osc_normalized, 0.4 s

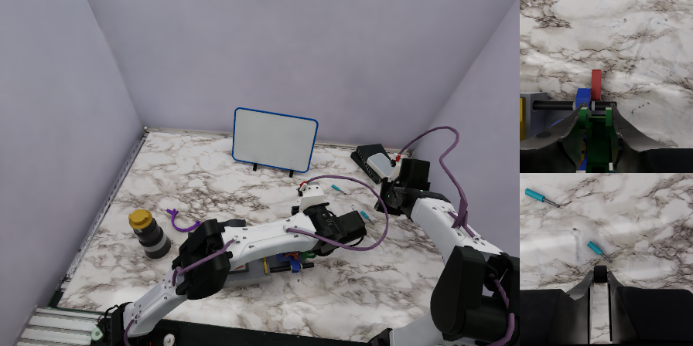R 405 -348 113, 63 -7 -77, -11 -99 0, 15. L 307 -99 108, 74 19 -64, 24 -97 0, 26. Camera -77 5 810, 63 4 -78, 9 -100 3

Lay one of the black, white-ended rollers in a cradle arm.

[0.000, 0.000, 0.000, 0.000, 0.000, 0.000, 1.00, 0.004, -0.009, 0.055, 0.000, 0.000, 0.000, 0.70]
